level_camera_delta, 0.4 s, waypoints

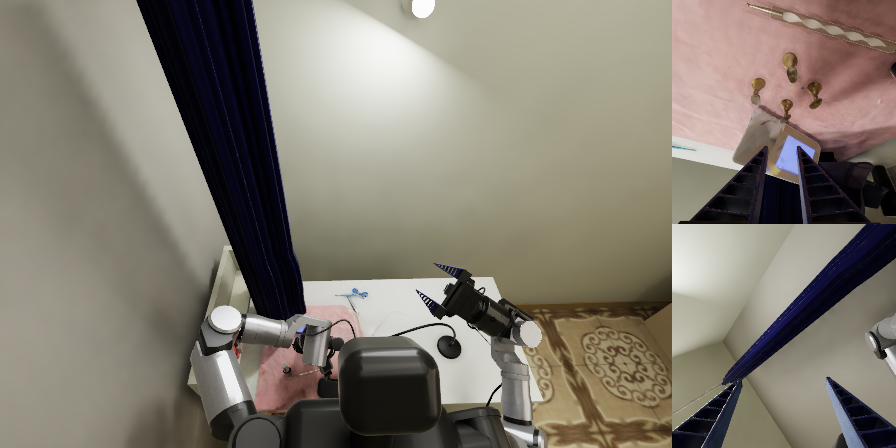R 238 747 490, -83 -38 40, -55 60 -58, 84. L -107 1124 489, -16 92 37, -88 4 -48, 30. Camera 1184, -1 73 68, 100 1 0

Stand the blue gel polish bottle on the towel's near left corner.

R500500500500500500501 L432482459491452503501
